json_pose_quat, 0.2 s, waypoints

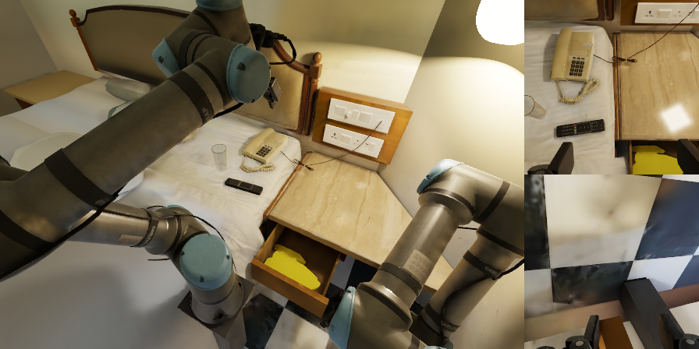R 200 -53 1, -36 52 -77, -93 -18 32, 54. L 372 313 710, 49 -1 -87, 0 -100 1, 88. Camera -206 -9 1044, 65 35 -68, 47 -88 0
{"right": {"position": [0.200, -0.053, 0.001], "rotation": [0.073, -0.693, 0.636, 0.331], "gripper": 0.054}, "left": {"position": [0.372, 0.313, 0.710], "rotation": [0.003, 0.967, 0.002, 0.256], "gripper": 0.088}}

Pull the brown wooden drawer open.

{"right": {"position": [0.197, -0.053, 0.001], "rotation": [0.070, -0.692, 0.636, 0.335], "gripper": 0.053}}
